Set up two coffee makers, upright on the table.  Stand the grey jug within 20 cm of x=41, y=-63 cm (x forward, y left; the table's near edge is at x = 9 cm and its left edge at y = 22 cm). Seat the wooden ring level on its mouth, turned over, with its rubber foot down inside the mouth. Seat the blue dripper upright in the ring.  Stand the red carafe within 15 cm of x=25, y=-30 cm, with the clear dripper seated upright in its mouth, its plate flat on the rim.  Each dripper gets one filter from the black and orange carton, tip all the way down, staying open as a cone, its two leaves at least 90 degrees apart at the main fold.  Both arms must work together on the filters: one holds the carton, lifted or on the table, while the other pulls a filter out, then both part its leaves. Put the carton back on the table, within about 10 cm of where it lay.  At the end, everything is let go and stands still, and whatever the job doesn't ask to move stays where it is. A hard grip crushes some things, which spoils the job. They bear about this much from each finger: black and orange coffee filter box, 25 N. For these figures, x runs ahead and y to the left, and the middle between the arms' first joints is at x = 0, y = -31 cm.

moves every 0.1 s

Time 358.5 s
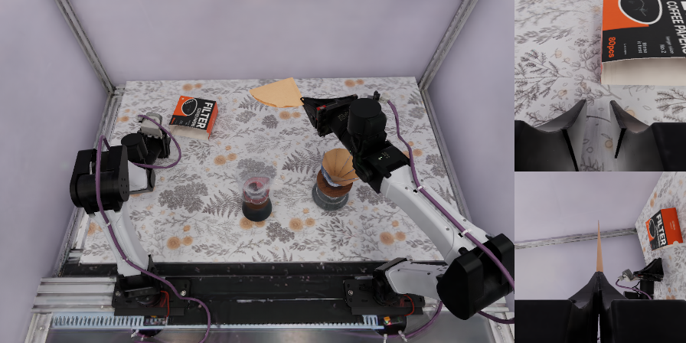C560 R528651393465518592505598483000 L422722420516526595598505482026

L506407499503504501500
L507410499500504501500
L507415499498504500500
L507422496495504500500
L509425494494504500500
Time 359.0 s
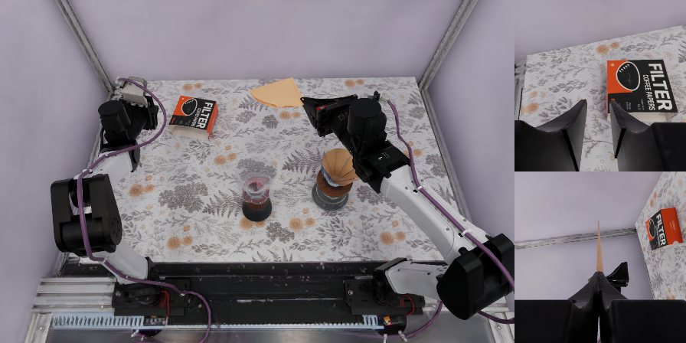C560 R528651393465518592505598483000 L422686422517519597598508481026

L510425493493504500500
L516424490493506500500
L522424487493508500500
L542435481492515501494
L558447475491520502494
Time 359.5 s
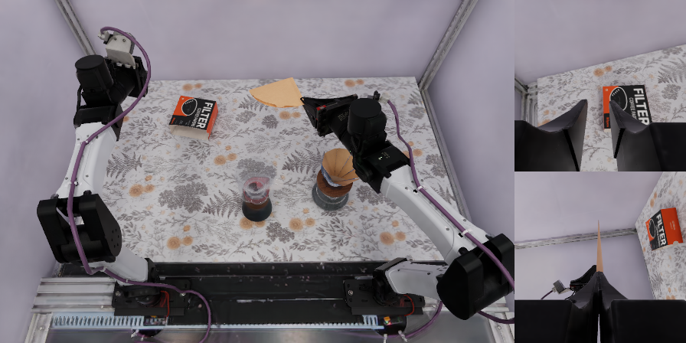C560 R528651393465518592505598483000 L425657422521521596597507477025

L576469470490527503491
L584485467489531503495
L587497467489533503492
L587500469489533503495
L587501471490533503494
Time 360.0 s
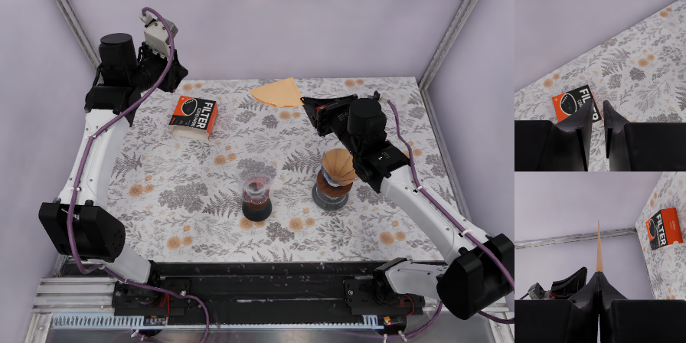C560 R528651393465518592505598483000 L458647413554531579581506442011

L586501471491533504500
L585501470491533504500
L584498469492533503500
L572492471493530503495
L560488472493526502495
